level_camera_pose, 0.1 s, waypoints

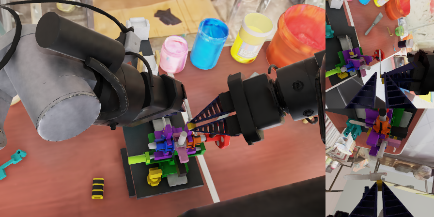R 128 499 291, -73 68 0, 27 29 -92, 11. L 92 477 309, 63 67 39, 73 -68 0, 17. Camera 856, 11 83 54, 99 -14 0
R532625323427568500527529408011 L523619327563567539573432500017

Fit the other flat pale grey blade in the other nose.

R532625323427568500527529408000 L524621329563567539573432501016
